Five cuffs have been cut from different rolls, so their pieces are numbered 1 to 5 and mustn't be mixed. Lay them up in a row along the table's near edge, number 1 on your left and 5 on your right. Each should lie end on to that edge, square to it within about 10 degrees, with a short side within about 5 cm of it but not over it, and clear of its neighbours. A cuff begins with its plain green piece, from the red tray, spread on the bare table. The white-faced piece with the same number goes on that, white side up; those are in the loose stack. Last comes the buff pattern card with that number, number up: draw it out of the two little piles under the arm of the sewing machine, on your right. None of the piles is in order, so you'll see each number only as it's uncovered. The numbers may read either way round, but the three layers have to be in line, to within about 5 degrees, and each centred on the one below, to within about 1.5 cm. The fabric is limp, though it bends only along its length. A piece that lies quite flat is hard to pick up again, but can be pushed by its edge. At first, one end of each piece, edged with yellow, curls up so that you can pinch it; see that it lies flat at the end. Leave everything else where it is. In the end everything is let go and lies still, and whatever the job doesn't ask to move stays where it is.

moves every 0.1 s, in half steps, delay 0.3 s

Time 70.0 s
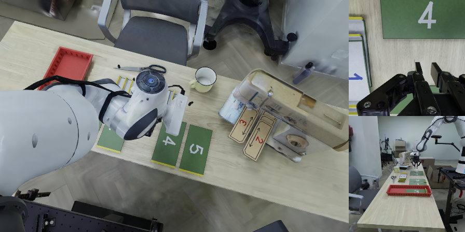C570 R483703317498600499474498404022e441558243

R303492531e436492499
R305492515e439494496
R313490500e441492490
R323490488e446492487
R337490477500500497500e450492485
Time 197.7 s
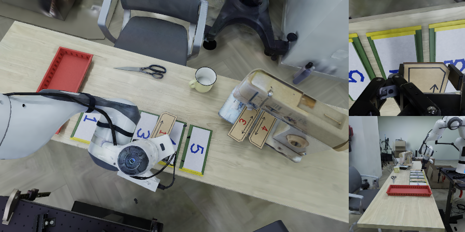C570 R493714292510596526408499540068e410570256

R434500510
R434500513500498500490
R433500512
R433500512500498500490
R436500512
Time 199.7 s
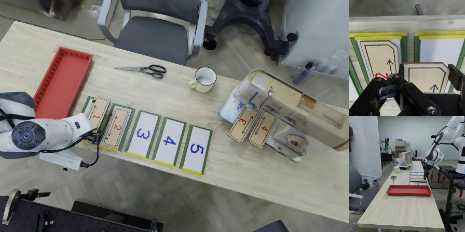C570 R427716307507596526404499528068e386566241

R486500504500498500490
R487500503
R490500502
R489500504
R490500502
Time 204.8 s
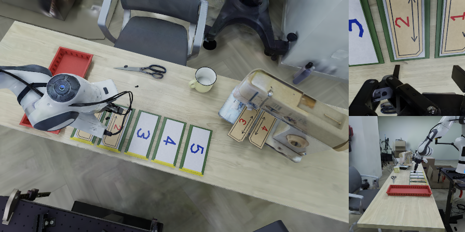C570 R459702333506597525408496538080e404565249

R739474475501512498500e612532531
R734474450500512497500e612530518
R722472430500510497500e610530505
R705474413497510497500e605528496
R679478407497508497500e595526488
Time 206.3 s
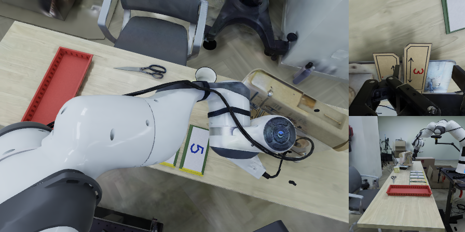C570 R573688300514596523418499557080e459579254

hold
hold
hold
hold
R502524501
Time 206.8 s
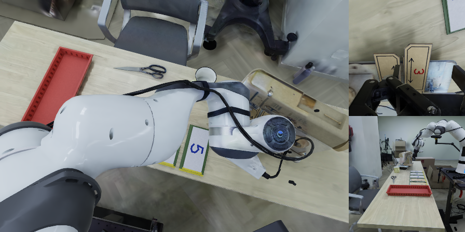C570 R574688299515596523418499557080e460581255

R503550503
R506570505
R509572508
R508566509
R508560512
R510550513
R510532510
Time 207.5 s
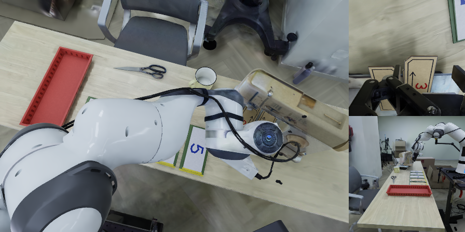C570 R574704300514597522418499557080e463588257

R511522512
R511518515
R510516516
R510514513
R508508512
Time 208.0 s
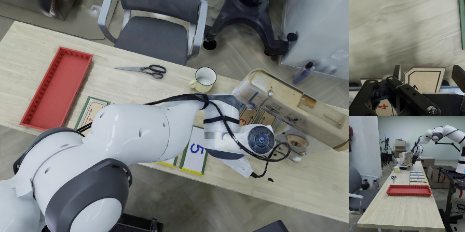C570 R575713302514596522418499557080e466595258

R508508512
R505506509
R507506511
R508508512
R508508509
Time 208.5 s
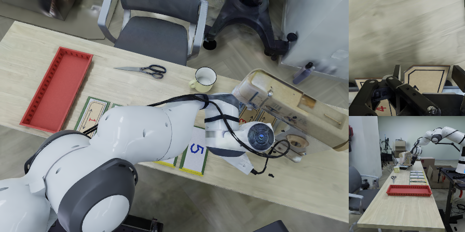C570 R577716305515596522418499557080e468600258

R505504504
hold
R502498501500502500460
R502500501500502500460
R502500501501500498460
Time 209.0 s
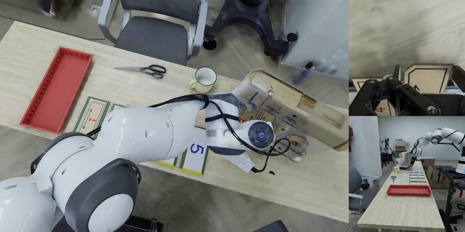C570 R578717306515596522418499557080e469602258

R502500501501500498460
R502500501502500501460
R500500500502500501460
hold
hold
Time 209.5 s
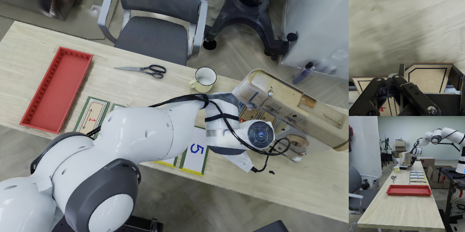C570 R579717306515596522418500557068e469602258

hold
hold
hold
R489490485
R479480469
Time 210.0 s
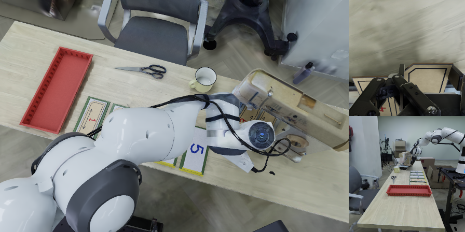C570 R579717306515596523418499557068e468600258

R466478451
R459484443
R459492440
R455492447
R451490452
R450490454
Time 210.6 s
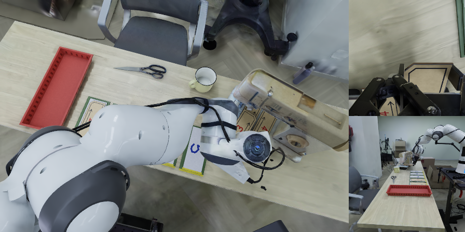C570 R570713294515596523418499557068e464590257

R442494473498496499490
R434498489500492500490
R432500498501492498490
R434500498501494498490
R435500503500494500490
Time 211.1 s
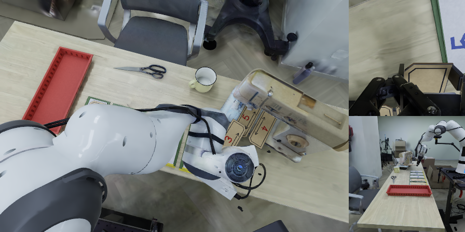C570 R556712286513596523416499555068e458579255

R433502509498492499490
R433502509500492497490
R434502508501494498490
R438502506500494500490
R437502507500492500490
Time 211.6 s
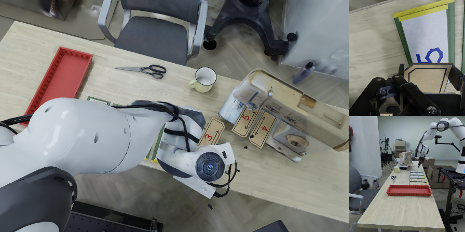C570 R537713287513596524413499548068e450571254

R434502508500492500490
R434500508501494498490
R437500507501494498490
R433502509501492498490
R435504509500492500490
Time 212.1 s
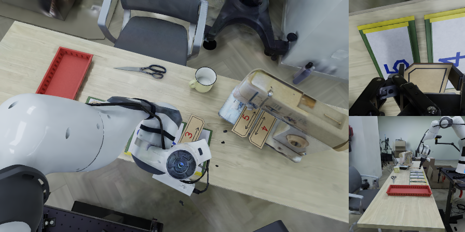C570 R521714289510596525410499543068e444567252

R435502509500494500490
R435502509500494500490
R435500509501492498490
R435502509501492498490
R441502508501494498490
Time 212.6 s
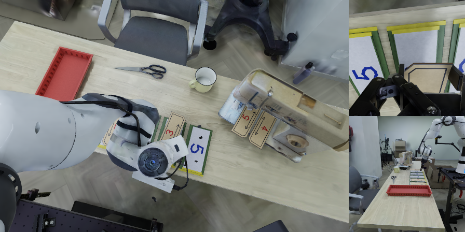C570 R501715291508596525407499536068e437563251

R465500505
R472500505500498500490
R474500507500496500490
R466500506
R472500505
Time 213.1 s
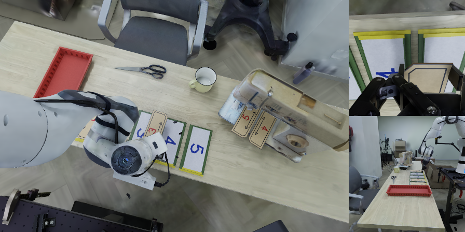C570 R488716292508596526405499531068e431561250

R489500504
R495500503503498500490
R493498505
R488498505
R486498504500498500490
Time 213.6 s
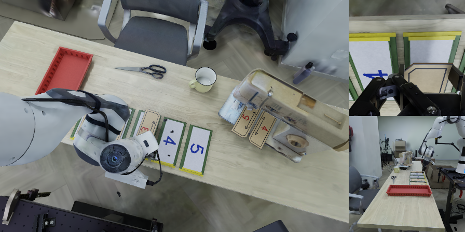C570 R481716293507596526404500528068e429561250

R487500503
R489500504
R495500503
R499498504
R503498503
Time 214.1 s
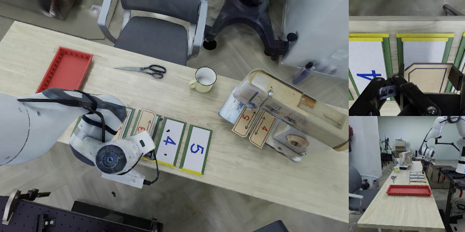C570 R478716293506596526404499527068e428561250

R503498503
R503498503
R503498503
R503500503
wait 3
R500524500497498500490
R501548498493498502490
R501556498493500502490
R500542503494500501490
R499522504
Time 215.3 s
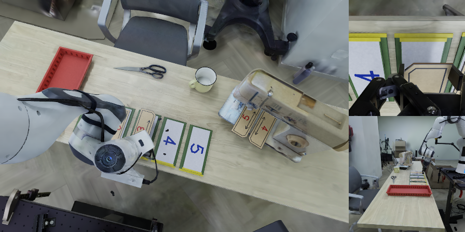C570 R477720293506597525404499526068e427563252

R499516502
R498514499499502502490
R499512502
R500506500
hold
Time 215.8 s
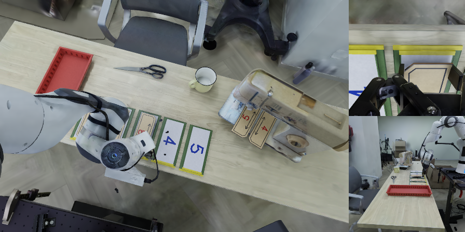C570 R478728293505597522404499527068e427570257

R499500502500500500514
R499500502500500500512
R499498502500500500512
R500496500500500500506
R499470502
